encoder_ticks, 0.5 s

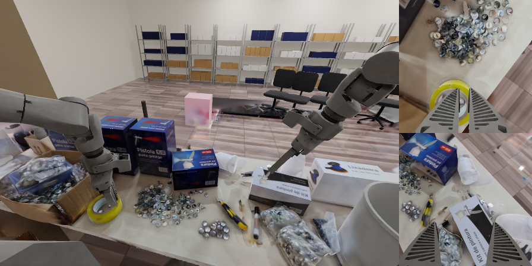R joints 3 -82 -80 -119 80 -76 14, 246 -292 223, 26 22 -94, 64 -77 0, 119. L joints -31 67 141 -112 -43 51 -39, 184 355 77, 0 0 -100, -93 -37 0, 21. Base. Camera -229 25 635, 86 -1 -51, 0 -100 1
2086,1110,1136,696,2959,1182,2209,119,1696,2805,3651,772,1561,2629,1602,21,0,0,2048

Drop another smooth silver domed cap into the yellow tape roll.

2086,1110,1136,696,2959,1182,2209,119,1740,2727,3594,755,1508,2653,1642,2,0,0,2048
